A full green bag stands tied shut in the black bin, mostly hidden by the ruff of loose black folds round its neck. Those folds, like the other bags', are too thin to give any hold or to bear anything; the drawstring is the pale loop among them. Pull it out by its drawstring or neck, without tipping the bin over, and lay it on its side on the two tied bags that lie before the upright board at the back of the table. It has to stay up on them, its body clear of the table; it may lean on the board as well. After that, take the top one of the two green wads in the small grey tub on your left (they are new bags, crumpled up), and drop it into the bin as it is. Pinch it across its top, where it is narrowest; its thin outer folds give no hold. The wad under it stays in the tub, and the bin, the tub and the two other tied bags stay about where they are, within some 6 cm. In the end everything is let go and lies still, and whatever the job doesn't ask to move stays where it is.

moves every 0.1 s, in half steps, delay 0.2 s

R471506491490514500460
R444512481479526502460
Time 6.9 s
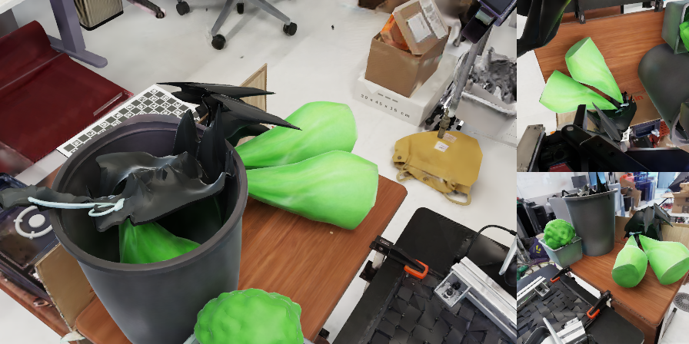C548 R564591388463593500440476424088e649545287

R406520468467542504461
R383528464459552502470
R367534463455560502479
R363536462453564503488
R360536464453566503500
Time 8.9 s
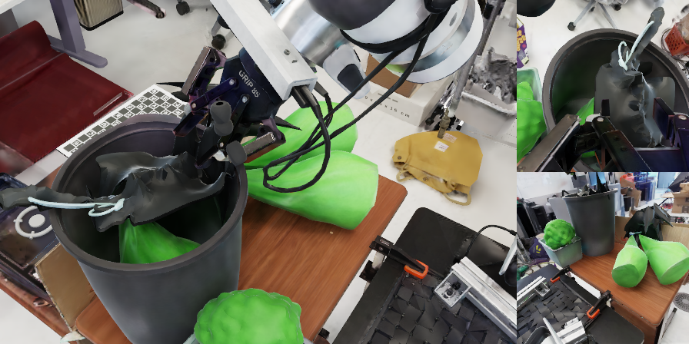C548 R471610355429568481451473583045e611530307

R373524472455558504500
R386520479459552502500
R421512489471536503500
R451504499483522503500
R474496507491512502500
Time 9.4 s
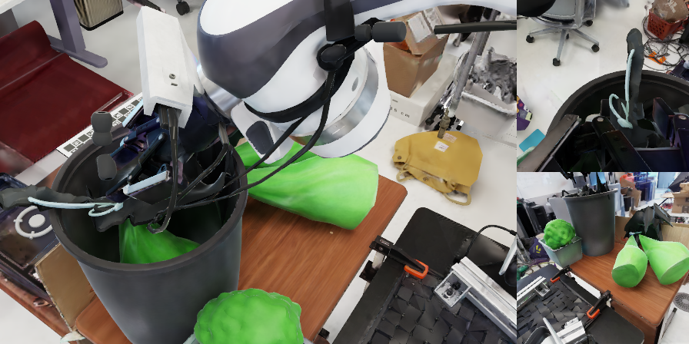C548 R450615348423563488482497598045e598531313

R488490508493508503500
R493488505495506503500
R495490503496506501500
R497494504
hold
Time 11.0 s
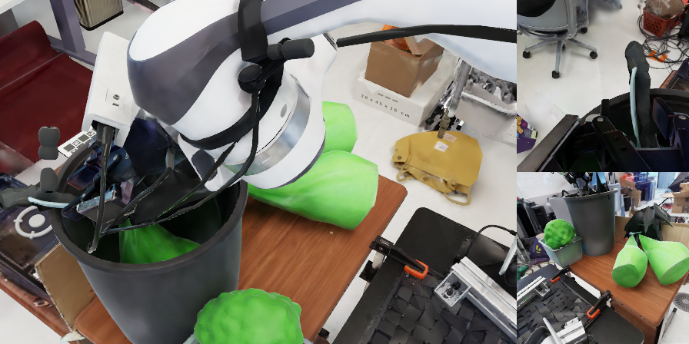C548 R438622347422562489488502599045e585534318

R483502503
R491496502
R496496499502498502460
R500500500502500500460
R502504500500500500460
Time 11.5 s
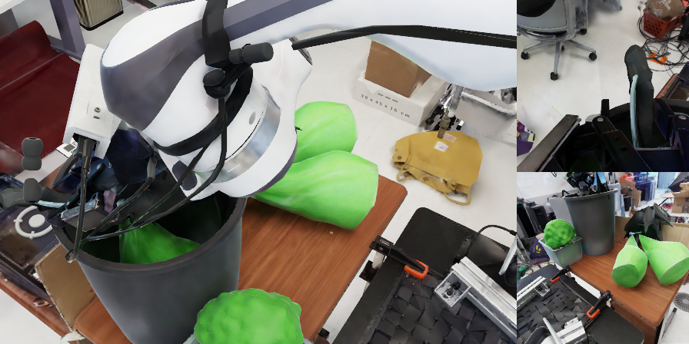C548 R434623347422561490487501599042e580536321

R502504500500500498467
R502504500500500498476
R502502500500500498485
R502502500500500498492
R502502500500500498495
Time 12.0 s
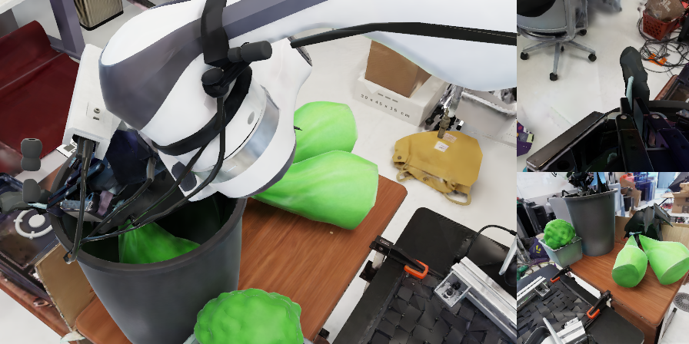C548 R434623347421561490487500599006e580536321

hold
hold
hold
hold
hold
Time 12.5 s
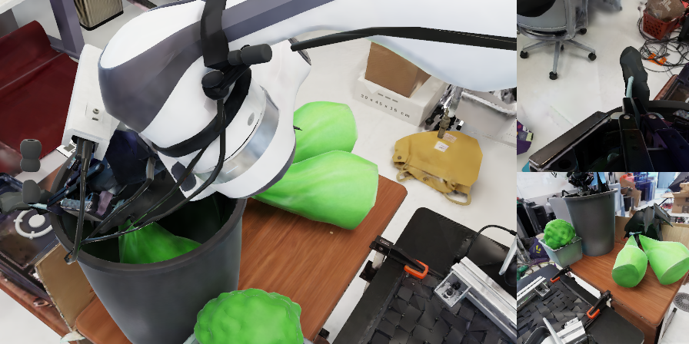C548 R434623347422562490487500599004e580536321

hold
hold
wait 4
R503468494502500502497
R506436491
R517392477507496507497
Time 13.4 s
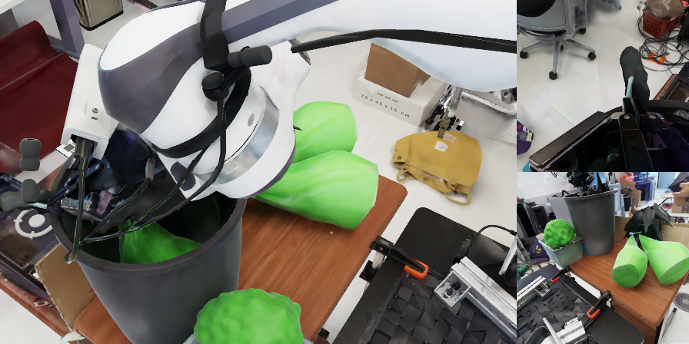C548 R434623348422562490488500599004e581535320

R530358461512494512497
R553344435519490518497
R573346416523488521497
R591360403530486524497
R602372399536484527497
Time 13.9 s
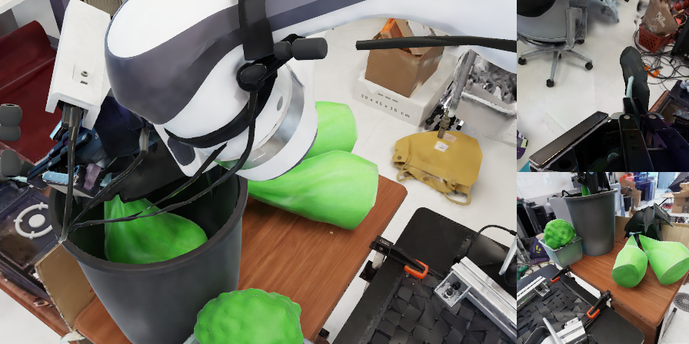C548 R436602341418557492484492598004e592532314

R611382399542480528497
R616388400543476530497
R621394407549472534497
R627398410552470536497
R628410426556466537497
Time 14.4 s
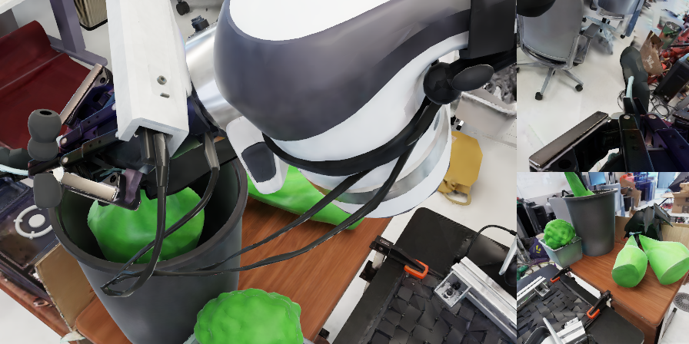C548 R452579321410543493476466591004e615531303

R627422440558464537497
R623444464558458537497
R615460481556454537497
R612486511556450537497
R610504533554448537497
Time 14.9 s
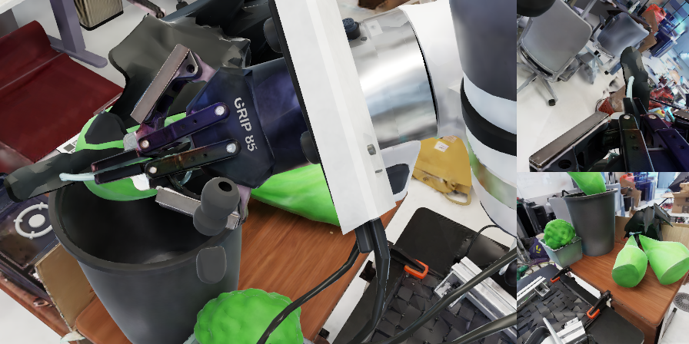C548 R472568311405528486469432566004e639537298

R607532559553450534497
R606552577551452532497
R597570589546460527497
R588578594540466524497
R574584593535474519497
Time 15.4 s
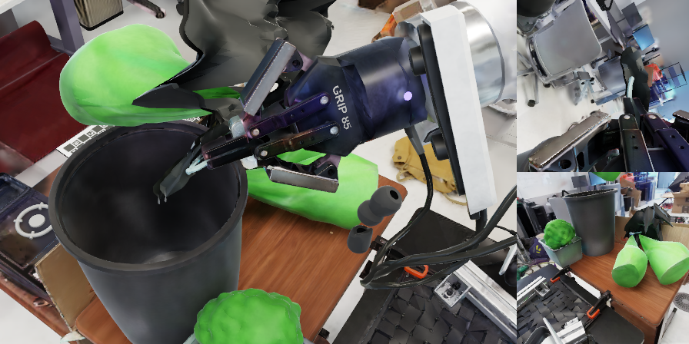C548 R490577324408522467467411532004e653544299

R563588595533482518497
R551594597532490516497
R544600600530496516497
R536608600528502513497
R532614602528508513497
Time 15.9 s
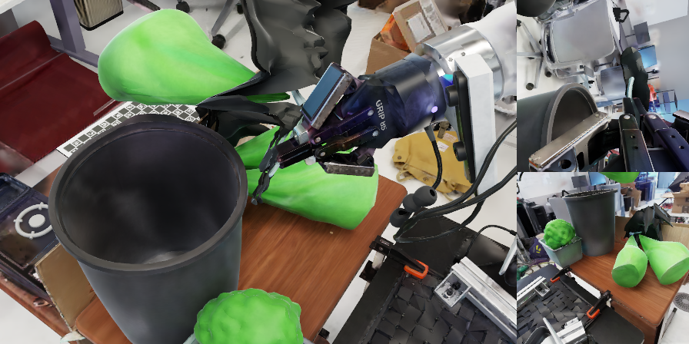C548 R503599343410524464470405512004e652543302

R526620601530516514497
R522622600530522516497
R516626601530532514497
R514632600532538512497
R509640595535544509497
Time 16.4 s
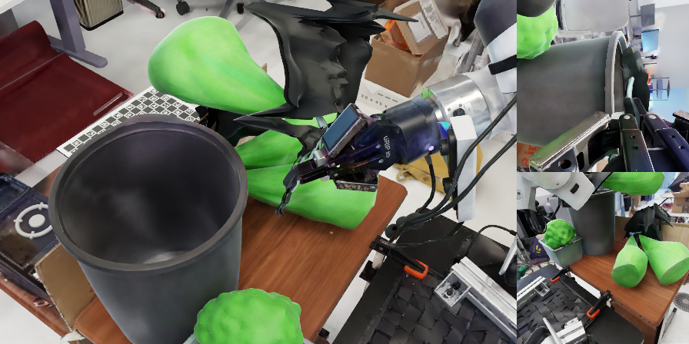C548 R509622358406525475474404502004e641537309

R505646591535546507497
R500648577533546506497
R497650571534544502497
R494634554531536500497
R492620541527528497497
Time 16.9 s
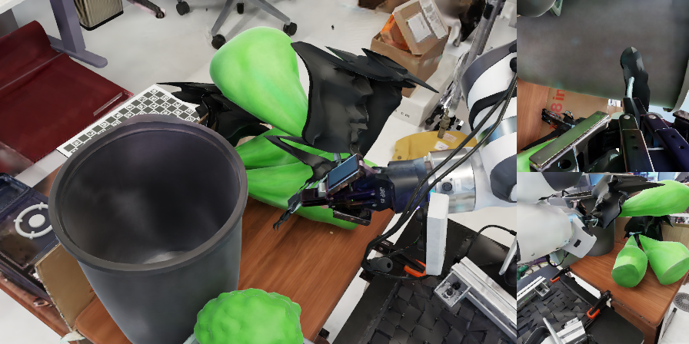C548 R512651371403522509478403497004e615532323

R489576535523518498497
R488538532520510500497
R485506534518506501497
R485486536518506503497
R485478534517506505497
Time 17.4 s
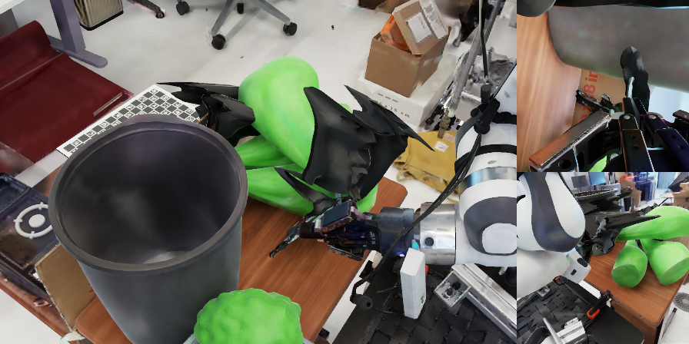C548 R513669372405525520473404495004e589535331

R486478530517504505497
R490482522513502505497
R493490513508502501497
R499496508
hold
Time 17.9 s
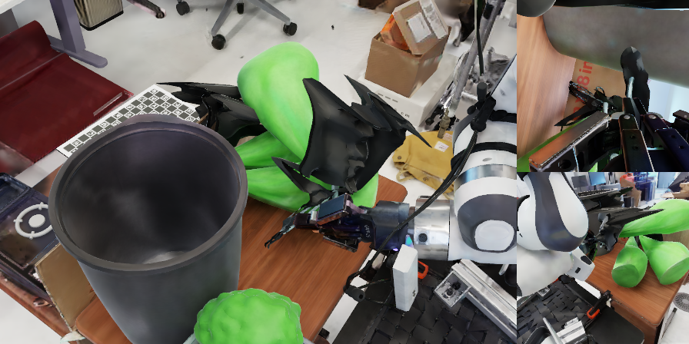C548 R511666376405522523475404489004e587535332

hold
hold
hold
R500520498500500502497
R501538496
R498554498498498502497
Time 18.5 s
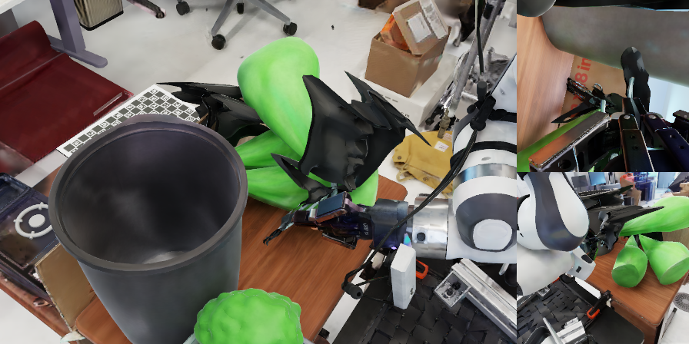C548 R511666376405521524476404488004e585536332

R494568497
R487562502
R483554505
R485536505
R489522504
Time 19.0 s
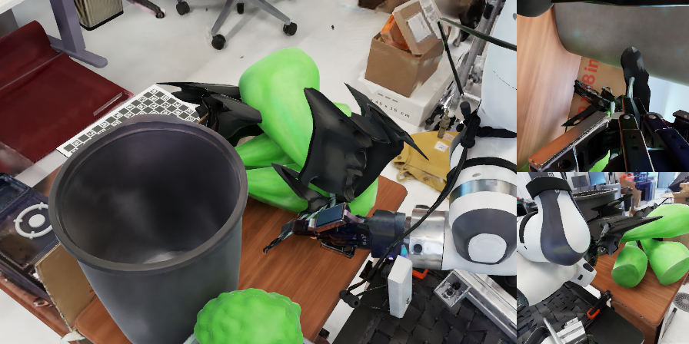C548 R510674376405520523476404487004e575541335

R496512501
R498504502
R498504500
hold
hold
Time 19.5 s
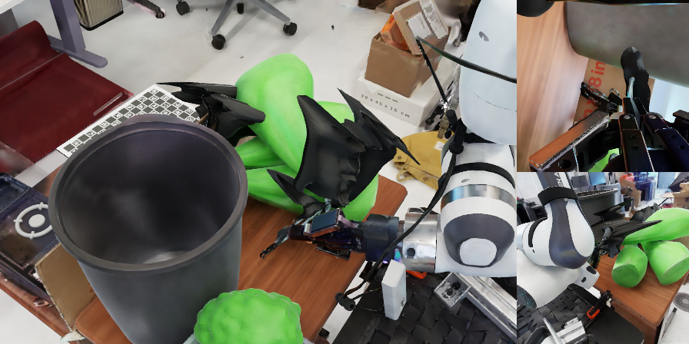C548 R509676376405521523476404487004e570544336

hold
hold
hold
hold
hold
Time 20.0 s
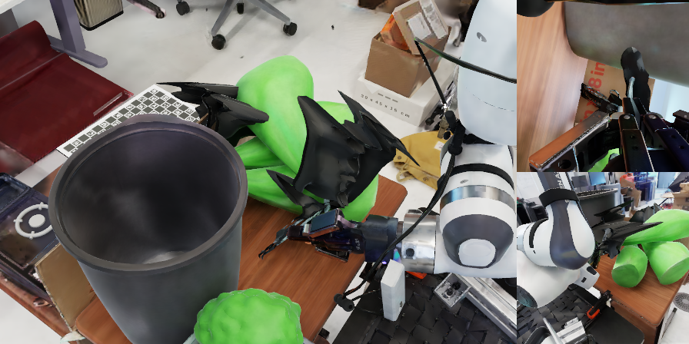C548 R509676376405520523477403488004e570544336

hold
hold
R502500500500500500540
R500500500500500500540
R500500500500500500540
R500500498500500500540
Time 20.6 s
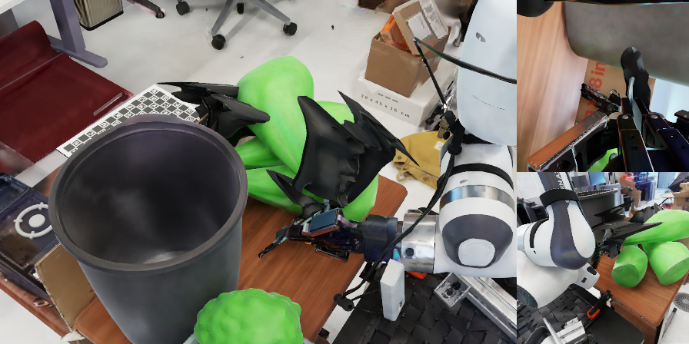C548 R509676377405520523477403489015e570544337

R500500498500500500537
R500498498500500500528
R500498498500500500520
R500498498500500500511
hold
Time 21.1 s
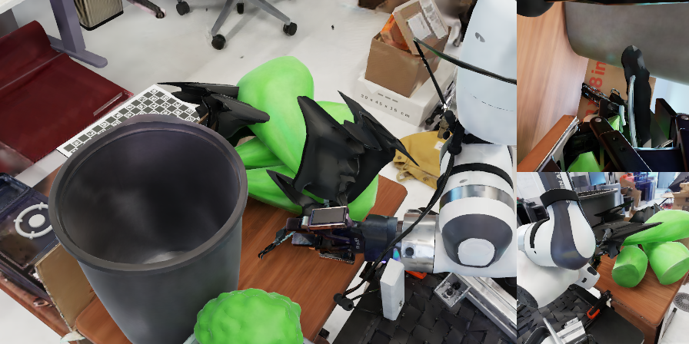C548 R509677377405520523477403489057e570545337

hold
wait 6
R506496477501492496500
R512492456501486492500
R516486438501474492500
R521476433503466493500
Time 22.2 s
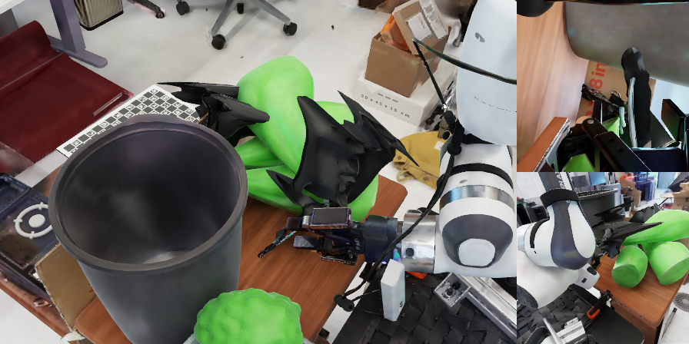C548 R509677374404521520476403489060e571544337

R518458438507450497500
R515446444507436503500
R511430453512428502528
R507420465516426501528
R504404466527430489525
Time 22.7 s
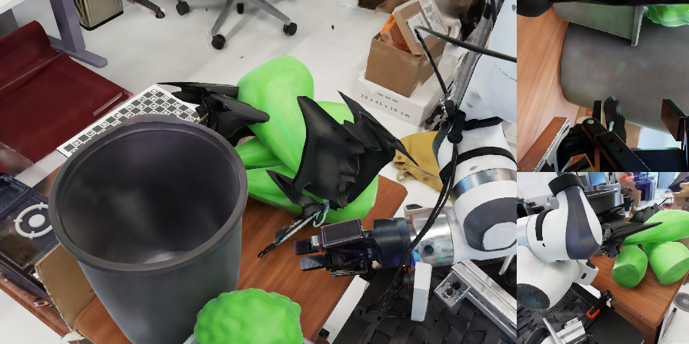C548 R512671359403521486482404481063e580539335

R503394464537436478516
R498382459549448468508
R495370452555458466500
R488372445562466465500
R485374440565472467500
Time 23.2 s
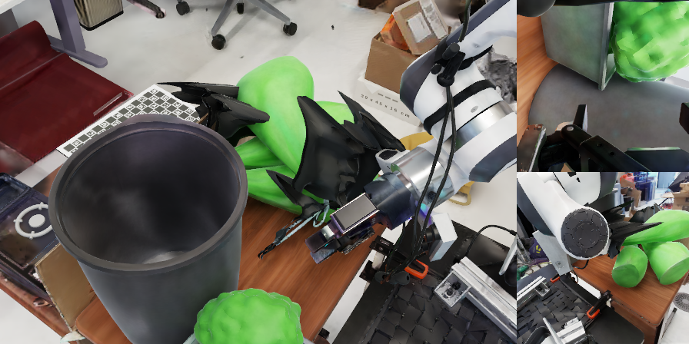C548 R514658351423543453480413454088e604533327

R484398436567478466500
R487424437570482464500
R485452438570484462500
R480470441571484460500
R470488443569484460500
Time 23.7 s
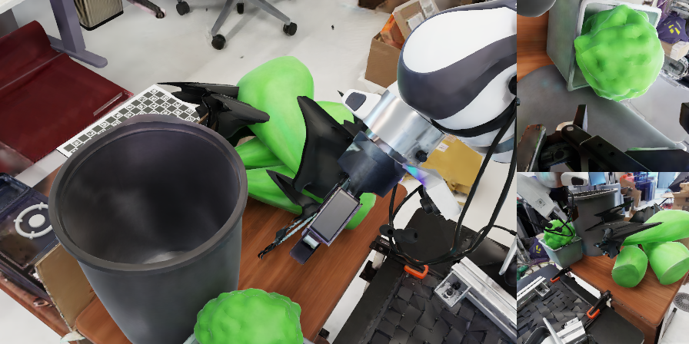C548 R510639338447577465476446419088e633534308

R460496444569484460500
R452510450562486465500
R445522457553486467500
R456522475533492478500
R465518491515496486500
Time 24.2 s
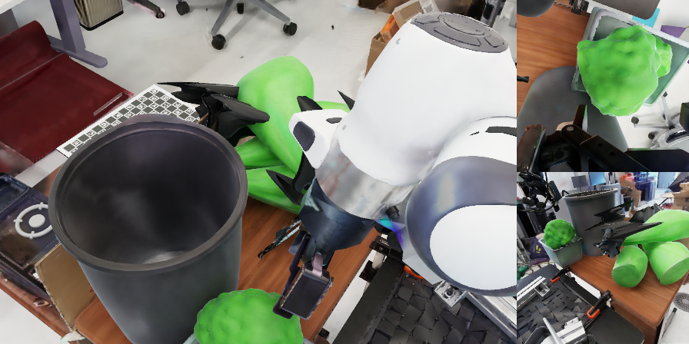C548 R506638327471596499478493403088e632535296

R475508501503498494500
R480502507
R483500503
R486498501
R488498500
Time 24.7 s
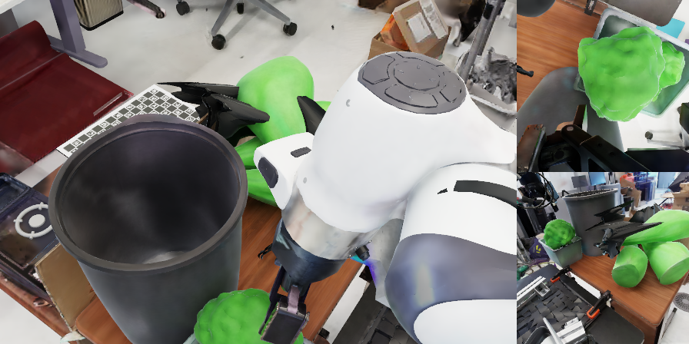C548 R503641326476597505479500402088e625534294

R490500498
R494502499
hold
hold
hold
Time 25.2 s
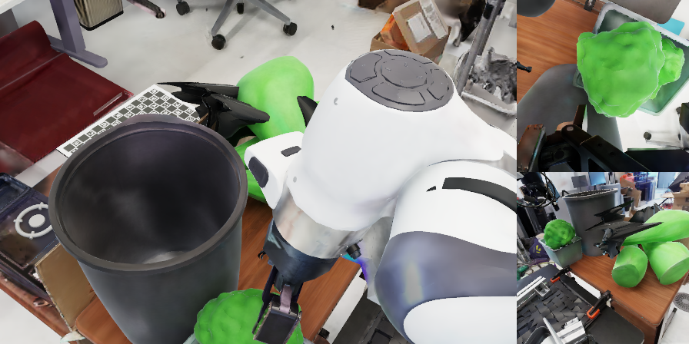C548 R501641326476597505480500402088e623533295

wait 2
R495524503501502504500
R487552504503504507500
R483584505501504506500
R481606503
R483598503
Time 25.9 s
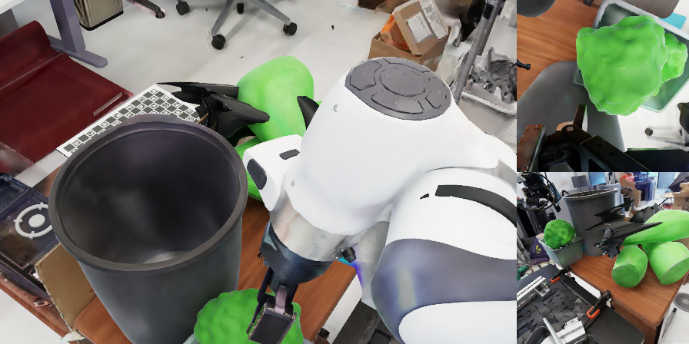C548 R499644326473596506479500402088e620532297

R485584503
R486564501
R488550500
R492532499
R494518497
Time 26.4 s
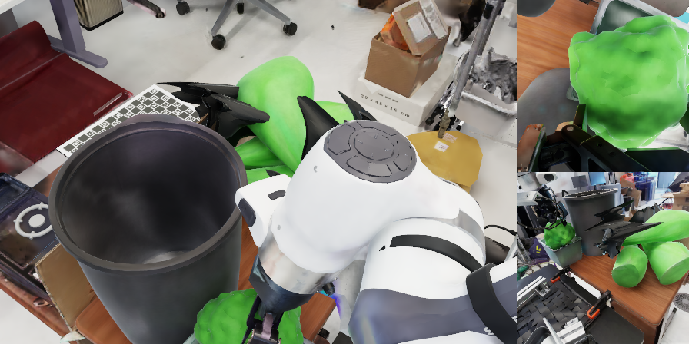C548 R496659327473596506478500402088e607530302

R496506497502500500460
R498502498502500500460
R500500498502500500460
R500500498500500500460
R502500500500500500460
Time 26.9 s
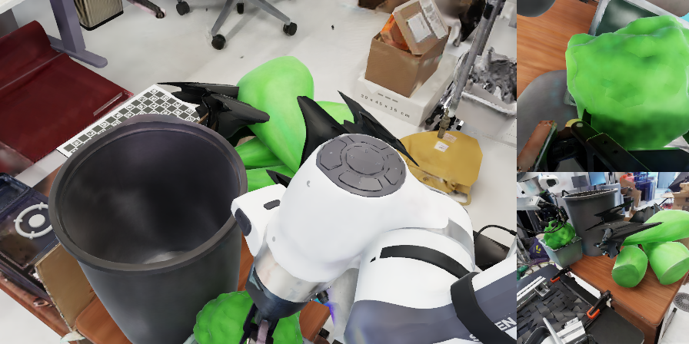C548 R496661327473596506478500402069e604530304

R502500500500500500460
R502500500500500500460
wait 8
R509470498
R517440495
R531396487
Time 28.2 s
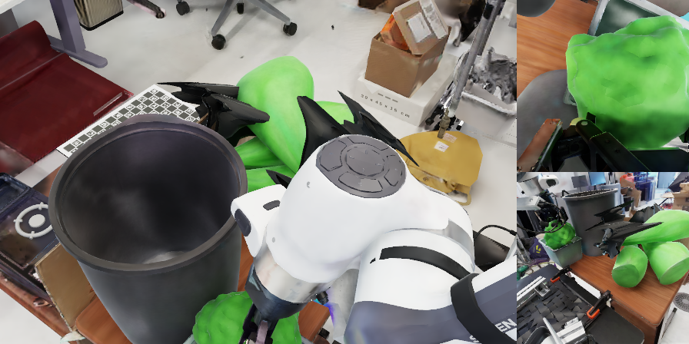C548 R496661327473596506478500402069e607531303

R543358479499496496490
R552328461495492493490
R559314446494490491490
R546308441488488486490
R533308445487486481490
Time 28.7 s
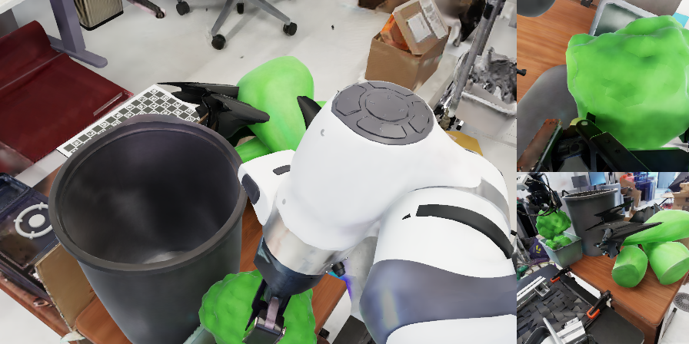C548 R501640324476597505478500402069e620532296

R489324484486488477490
R449340523488490475490
R407380572491492474490
R378416607493496474490
R362462631493498474490
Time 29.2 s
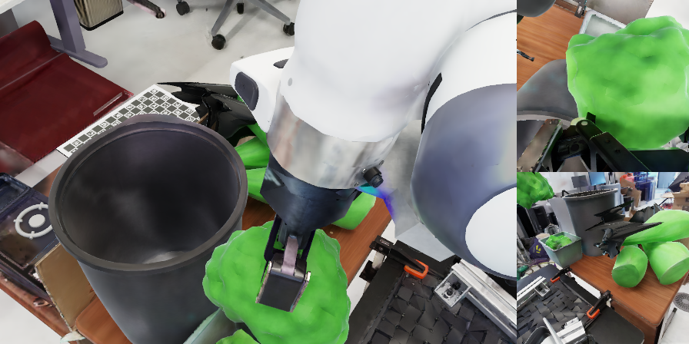C548 R500606320484599501482498402069e626534295

R353492641495500475490
R355522642496502477490
R360540641497502481490
R374560627497504483490
R391572614499506486490
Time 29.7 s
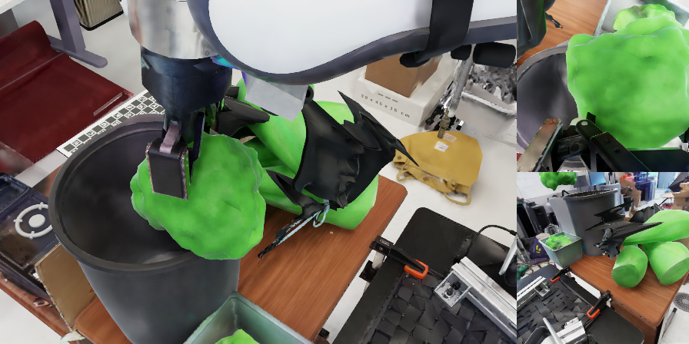C548 R477603344494600501481499402069e598532312

R421578585498506487490
R444578559500506490490
R469552535501504494490
R482524521
R489504514
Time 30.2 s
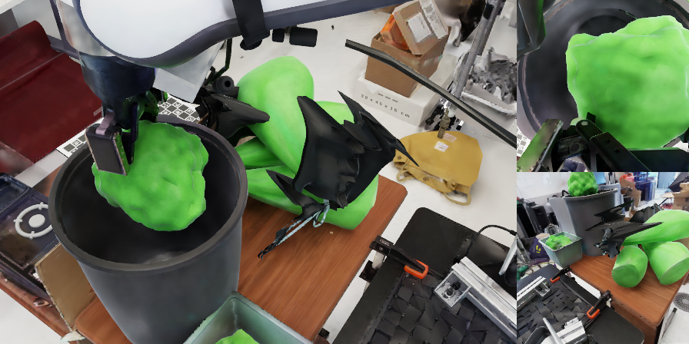C548 R463618359499600498479498402069e579537326

R494496511
R496498511
R498502510
R499504508
R499506506
